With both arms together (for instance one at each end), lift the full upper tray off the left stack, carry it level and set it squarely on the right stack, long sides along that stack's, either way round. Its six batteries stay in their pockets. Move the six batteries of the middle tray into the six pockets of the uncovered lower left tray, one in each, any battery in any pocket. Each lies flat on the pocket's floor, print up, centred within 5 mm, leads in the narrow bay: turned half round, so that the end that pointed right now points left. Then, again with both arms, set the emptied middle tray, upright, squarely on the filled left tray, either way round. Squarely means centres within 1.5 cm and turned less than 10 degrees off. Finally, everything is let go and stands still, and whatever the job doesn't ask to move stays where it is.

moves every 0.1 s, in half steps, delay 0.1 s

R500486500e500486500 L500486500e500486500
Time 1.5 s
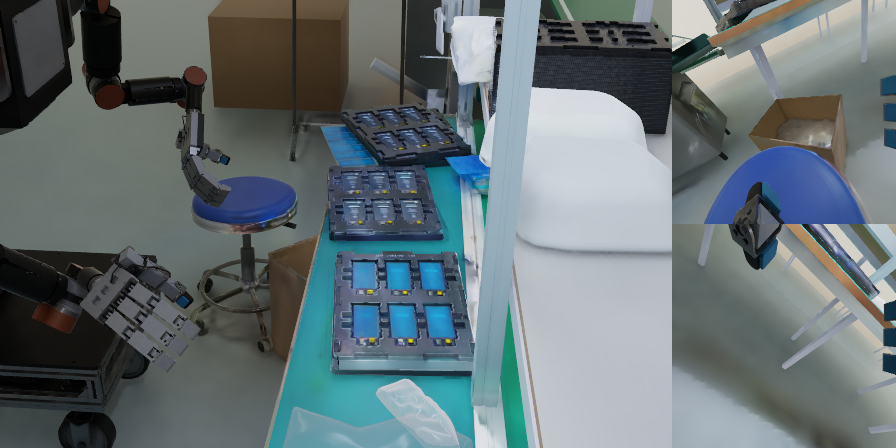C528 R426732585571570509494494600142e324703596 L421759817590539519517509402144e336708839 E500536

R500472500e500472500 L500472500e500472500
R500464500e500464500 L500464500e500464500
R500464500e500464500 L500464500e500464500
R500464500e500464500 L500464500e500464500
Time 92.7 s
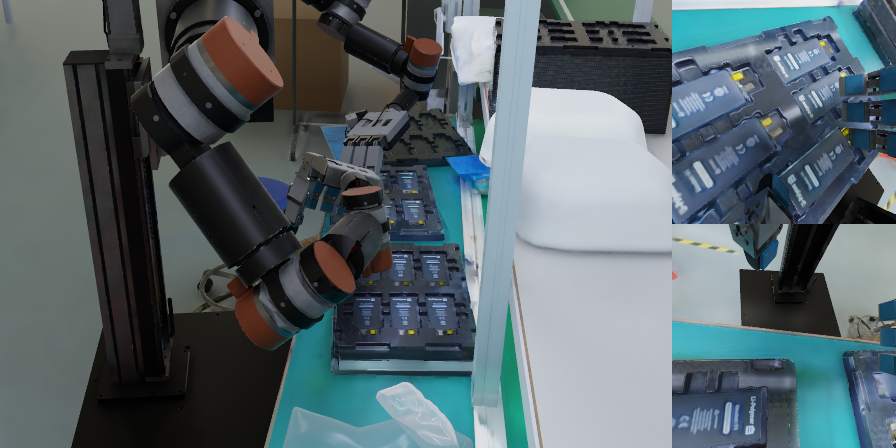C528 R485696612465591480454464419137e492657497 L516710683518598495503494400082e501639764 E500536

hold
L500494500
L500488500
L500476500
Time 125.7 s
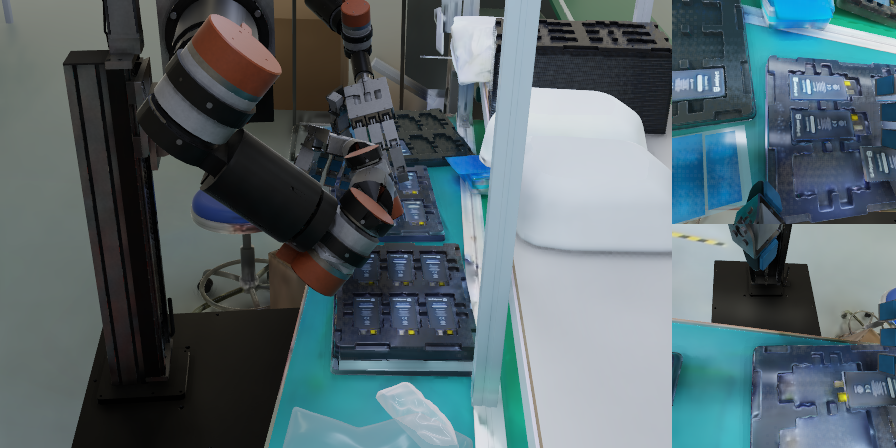C528 R487699651468592476454463419137e507655535 L516704710521595524557508418140e484624808 E500536

R495506508 L491506507
R502510502 L496510502
R502508500 L496508500
R502506500 L496506500
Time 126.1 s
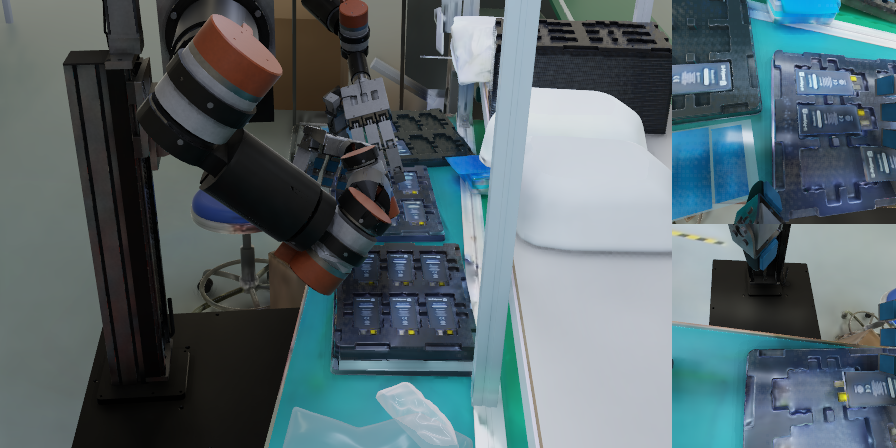C528 R486700652468592476454463419137e507655537 L514706712521595524557508418140e482624810 E500536

R494504499 L506504499
R486500501 L514500499
R489492493 L512494499e510486497
R495486488 L506490501e510482499
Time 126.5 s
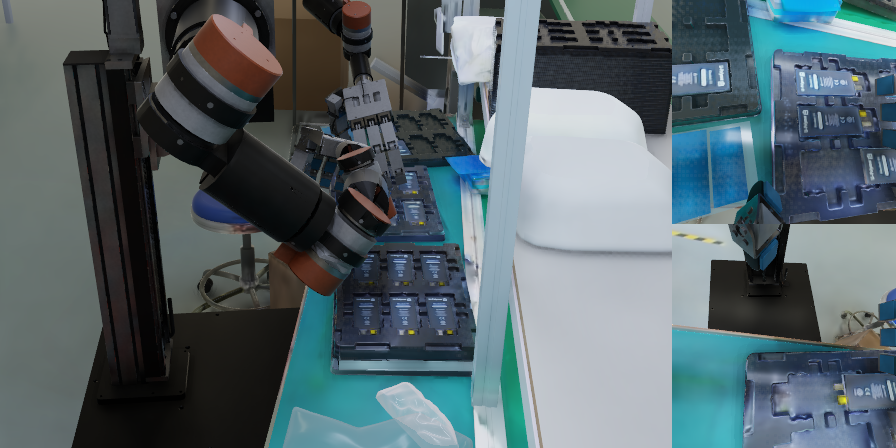C528 R484700652468592476454463419137e507655536 L516706712520595524556509418140e482625809 E500536

R501486468 L504486502
R502484448502500500500 L506482503
R507488424502500502500e493504419 L504480500498502500500
R508492406502502504500 L504482496496506500500
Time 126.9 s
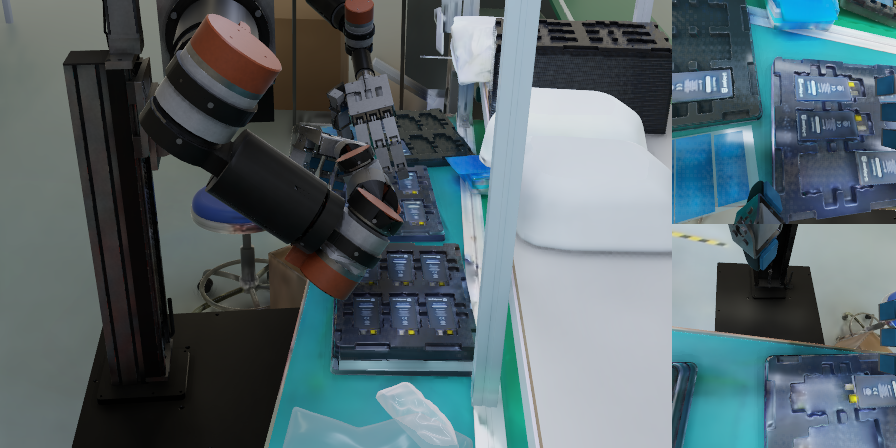C528 R484697643468592477454464419137e510652527 L516703712520595524556508418140e484622809 E500536

R511496399 L502492472494516501494
R511498395502502504500 L502500452490526503494
R510498407 L501508422486540505488
R509500420502502504500 L499514398481550506491
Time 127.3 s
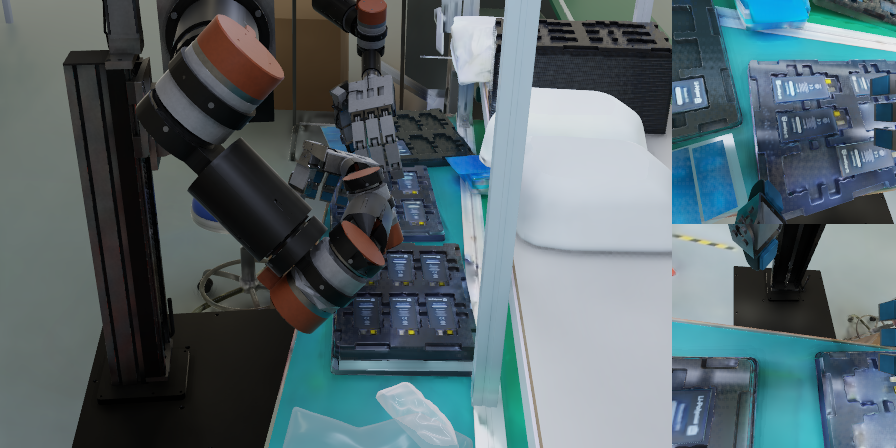C528 R486696622466592478455464418137e502655507 L517702705522596514542504409130e488626802 E500536

R507500444 L499512398481548506492
R501500466 L498512407485542507495
R501500484 L500508434490530505495
R500500496 L498504456492518503500
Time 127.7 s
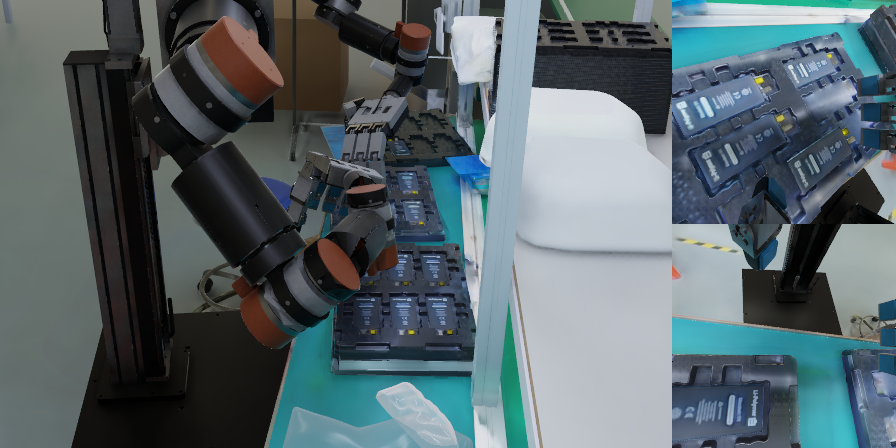C528 R487696611465591479454464419137e494656497 L517705686520598496509494401114e499637775 E500535

L500502478496508502500
Re492506499 L501500492
Re492506499
hold
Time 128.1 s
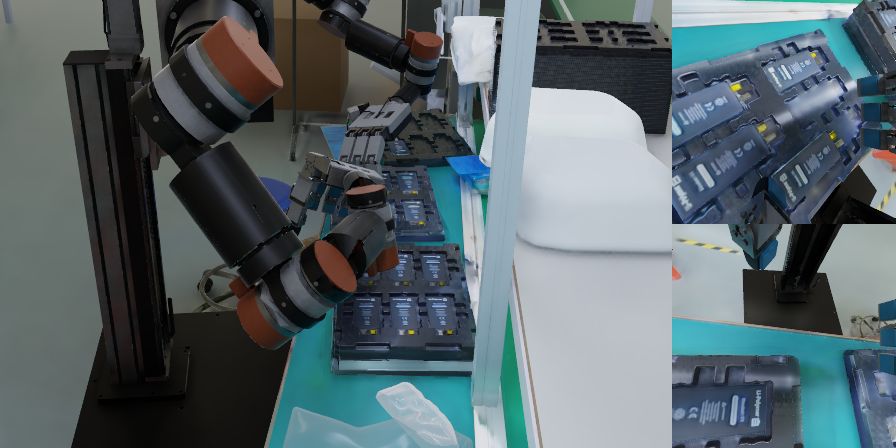C528 R487696611465591479454464419137e493656497 L517705681518598492503491400114e502638765 E500535

hold
hold
hold
L500506502
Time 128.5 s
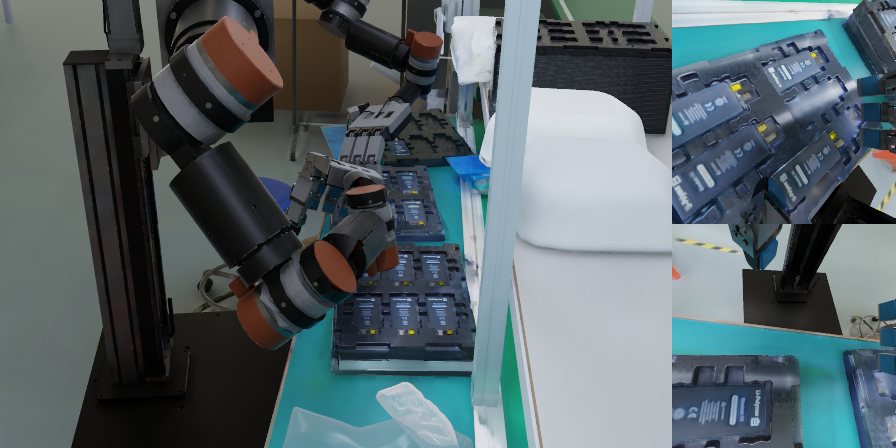C528 R487696611465591479454464419137e493657497 L517705681518598492503491400114e502638765 E500535

L498512504
L498516504502498500500
L498516502
L498516502
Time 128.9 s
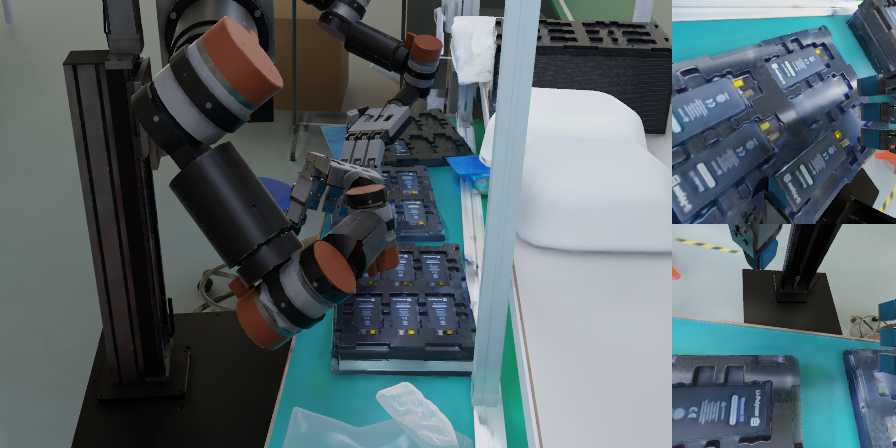C528 R487696611465591479454464419137e493657497 L517708682518598493504492400114e501639765 E500535

L500518500
L500512500500500502484
L498504500500500502484
L500502500500500500488
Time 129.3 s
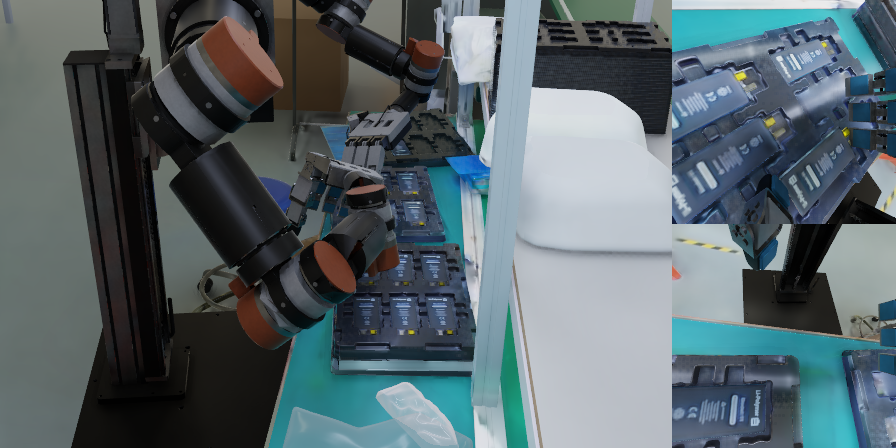C528 R487696611465591479454464419137e493657497 L516711682518598493504492400093e501639762 E500535

L500502500500500500485
hold
hold
L500494500
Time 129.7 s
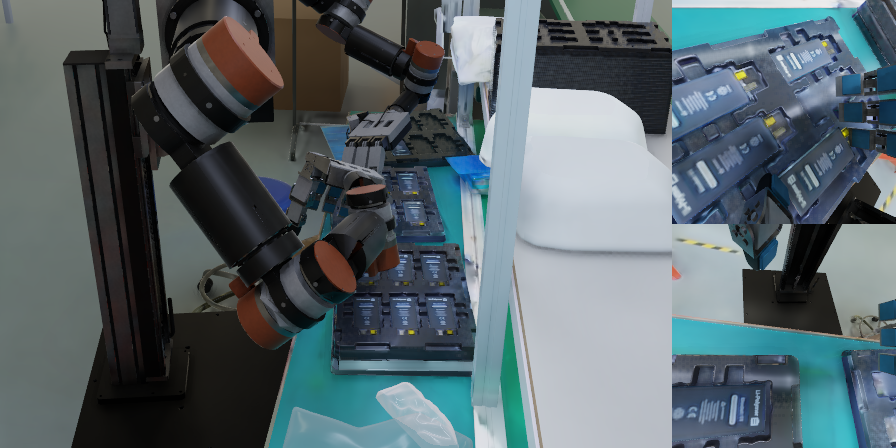C528 R487696611465591479454464419137e493657497 L516711682518598493504492400082e501639762 E500535

L500488500
L500476500
L500468500
L500482502
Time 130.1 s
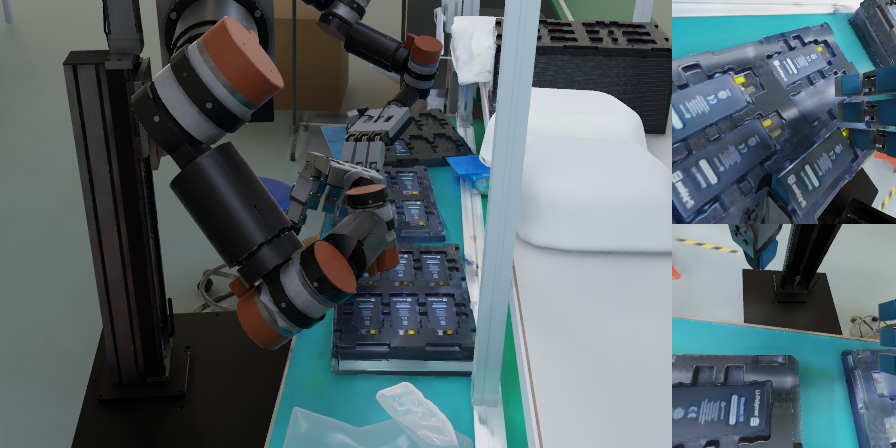C528 R487696611465591479454464419137e493657497 L516707682518598493504492400081e501639765 E500535

hold
hold
hold
L503496490500494500500
L505492482500486500500
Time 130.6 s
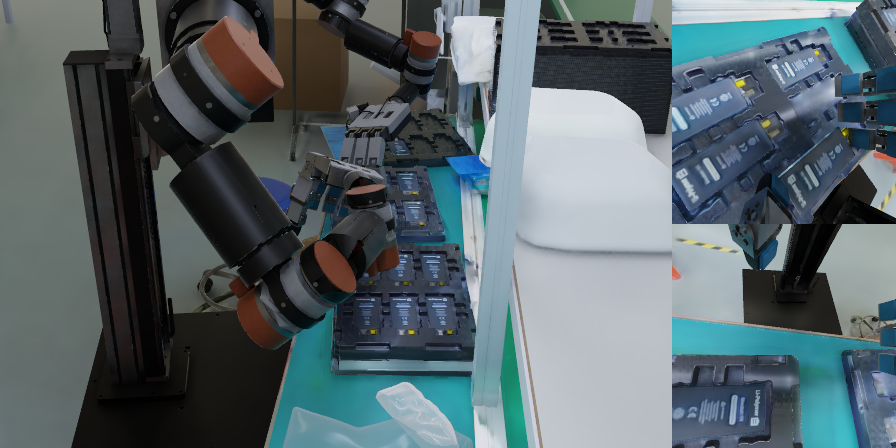C528 R487696611465591479454464419137e493657497 L517705682518598493505492400081e501638767 E500535

L513492469498472500500
L518490455498460500500
L522490450496448502500
L529490446496438500500
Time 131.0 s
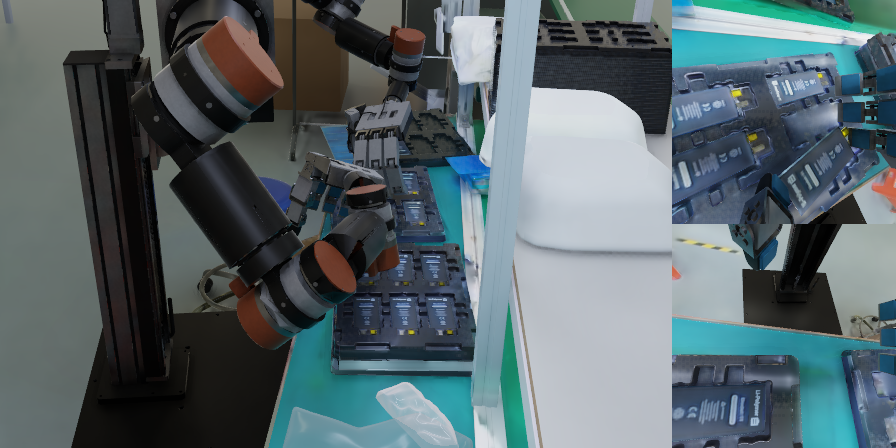C528 R487696611465591479454464419137e493657497 L521703673519598497530491405081e498640775 E500536

L531492460496434500500
L532490475496434500500
L531492495496434502500
L527490508496436500500
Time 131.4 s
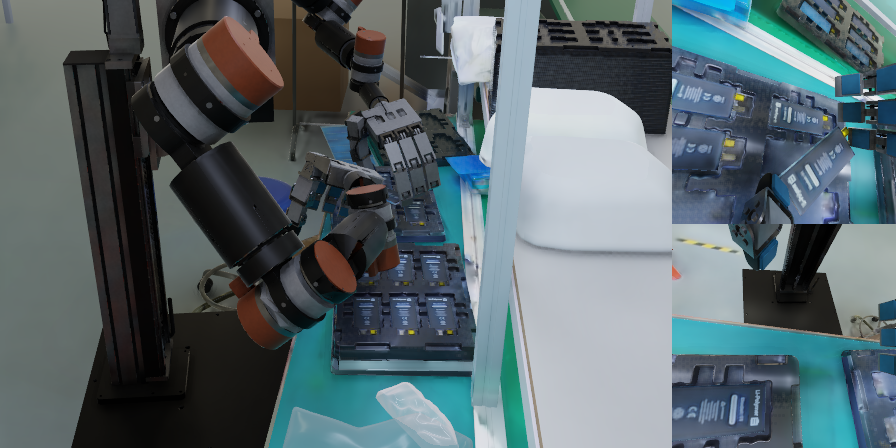C528 R487696611465591479454464419137e493657497 L529701666520598504573488433081e491645781 E500536

L524492528498434500500
L519492540496434500500
L519494556496434500500
L518496568498434502500e440556469
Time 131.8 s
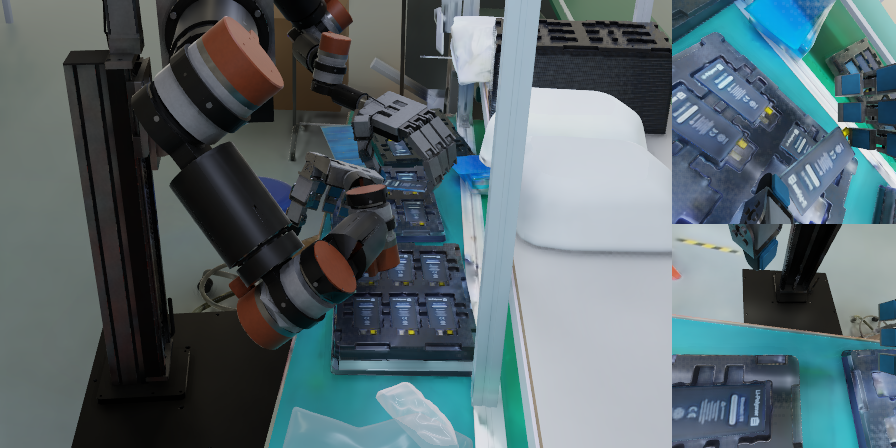C528 R487696611465591479454464419137e493657497 L536699674518598512596485477081e480656780 E500536

L521498580498434502500e451544464
L527498589498434500500
L522502598498432502500
L517506604498432502500
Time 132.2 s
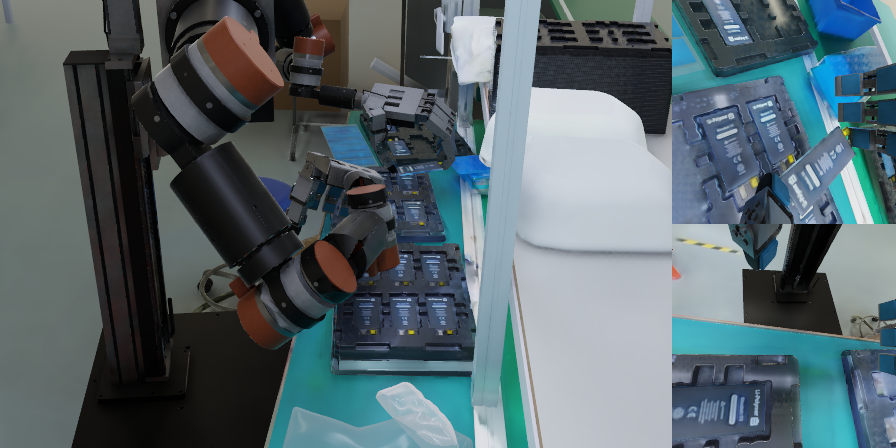C528 R487696611465591479454464419137e493657497 L542698693510598518595485528081e469666772 E500536

L509510605500434502500e486516457
L503512609500434504500e500506458
L505510605498434502500
L503516603498432502500
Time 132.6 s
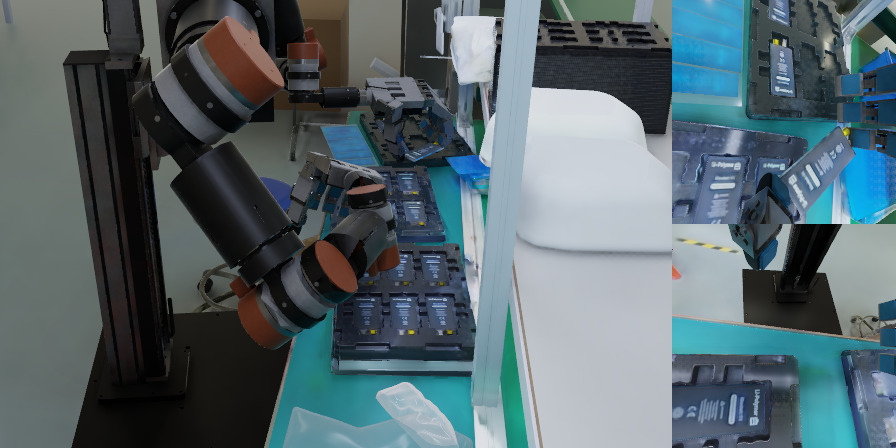C528 R487696611465591479455464419137e493657497 L544700717498598520569487572081e464670762 E500536

L504518593498432504500
L509520585498434504500e532488436
L514520569498434502500e548476428
L519516558498434502500
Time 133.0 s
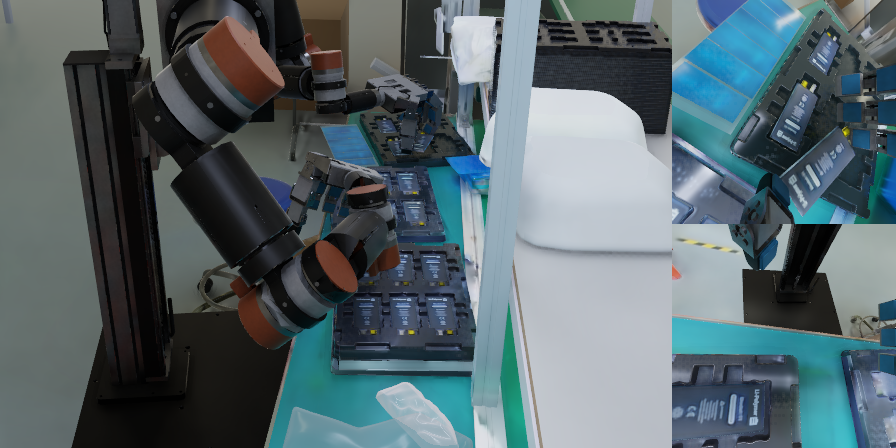C528 R487696611465591479455464419137e493657497 L545704737487598514524489596081e467669748 E500536

L517514540496442502500
L516512525496450502500
L513508515498464502500
L509504507500478502500e549450468
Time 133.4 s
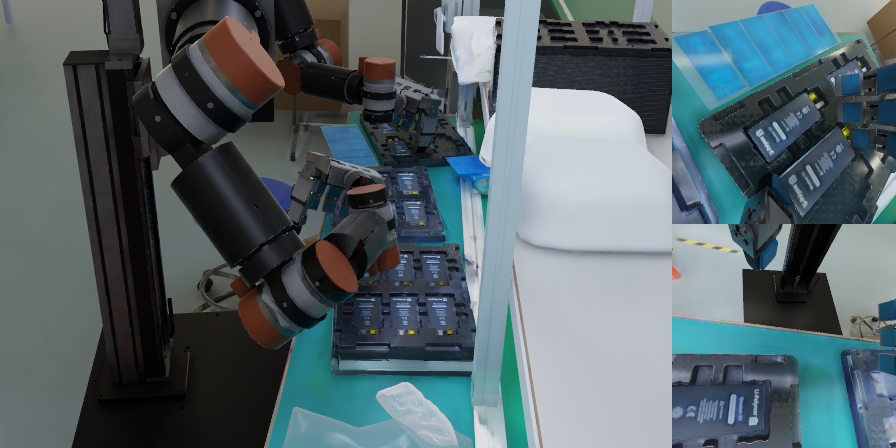C528 R487696611465591479455464419137e493657498 L549708745482598505484492598081e478660732 E500536

L504502502500490502500e529472490
L502496500
hold
hold
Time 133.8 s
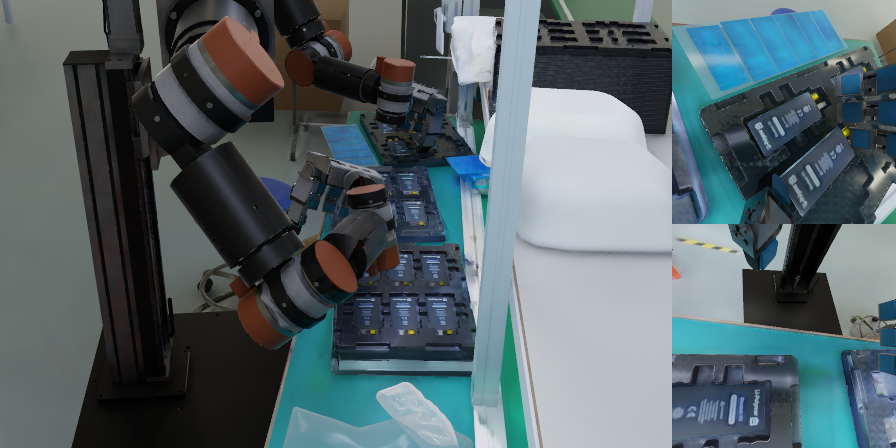C528 R487696611465591479455464419137e493657497 L550708746481598504477492597081e484654729 E500536

hold
L498504498
L496508496
L496508498
L498508500
L500506500
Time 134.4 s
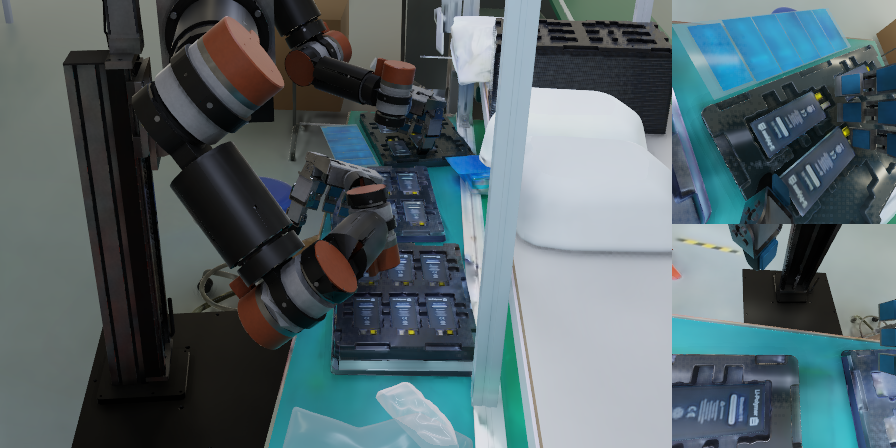C528 R487696611465591479455464419137e493657497 L549709745481598504477492597081e484654728 E500536

Le509496511
L500500500500500500520e509496513
L500498502500502500520
L500500500500500500507
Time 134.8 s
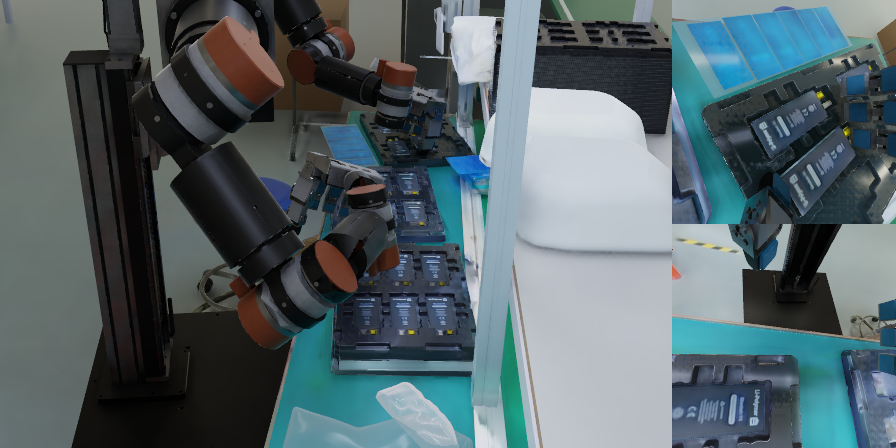C528 R487696611465591479455464419137e493657497 L549710745481598504477492597091e485653729 E500536

hold
hold
hold
L500498500500502500513
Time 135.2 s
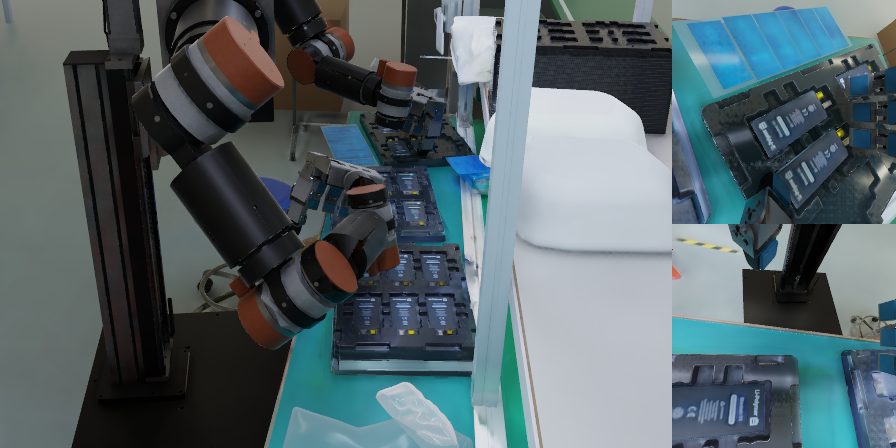C528 R487696611465591479455464419137e493657497 L549710745482598504477492597093e485653729 E500536

L500498500500502500513
L498490500500500500512
L498482500500500500508
L500478500
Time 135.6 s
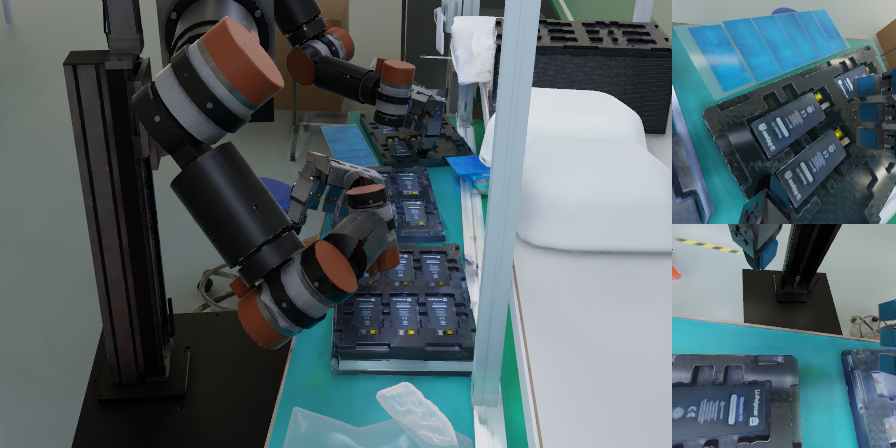C528 R487696611465591479455464419137e493657497 L549708745481598504477492597108e485654730 E500536

L500478500e512496521
L502486500e513494517
L504494502
hold
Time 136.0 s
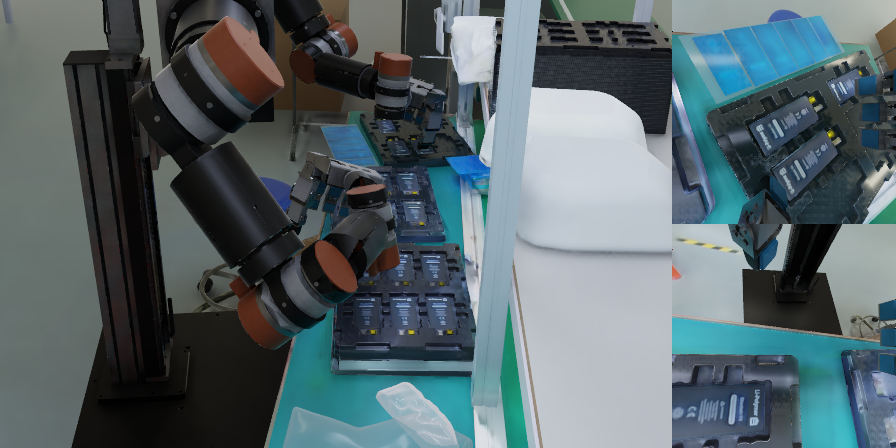C528 R487696611465591479455464419137e493657497 L549705745482598504477492597110e486654733 E500536

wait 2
L503492494500506500500
L503488488500512500500
L505486466500526500500
L507482444500540500500
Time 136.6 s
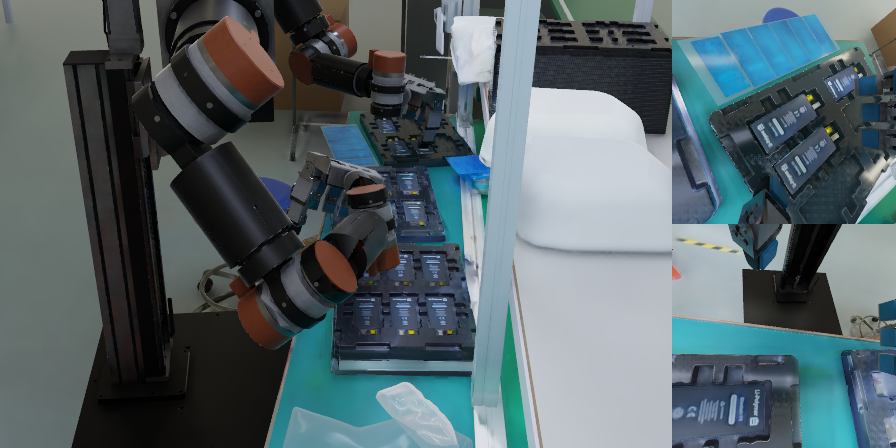C528 R487696611465591479455464419137e493657497 L550703743482598505485492599110e485655735 E500536

L504486412500554500500
Re490506499 L498490387500564502500
Re490506499 L489492371500568502500e492508519
L486494362500568500500e499502512
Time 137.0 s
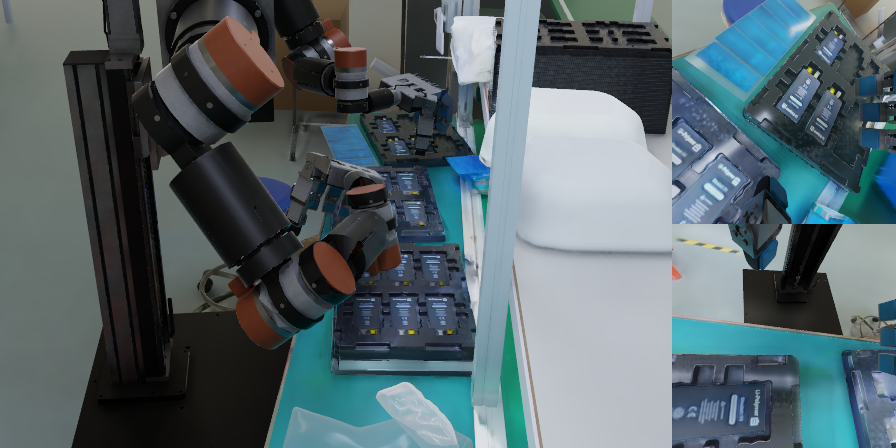C528 R487696611465591479455464419137e492657498 L550700722485598512527492596110e481660740 E500536

L487492370500568500500
L484494378500568504500
L486496404502568504500
L490496427500568502500
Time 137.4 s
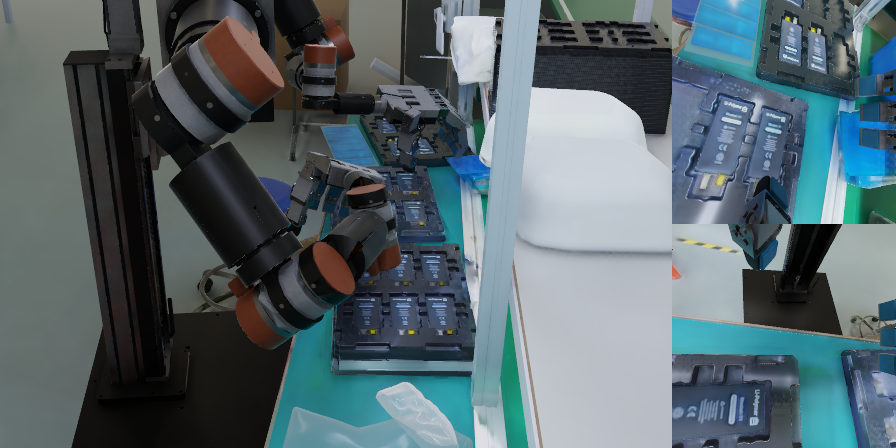C528 R487696611465591479455464419137e492657498 L547699695491598519571493570111e482659746 E500536

R503500512 L487498463500568504505
R504500522 L483498489502568504505
R506498545 L480498518504566504509
R509498565 L479500540506566504508e546394644
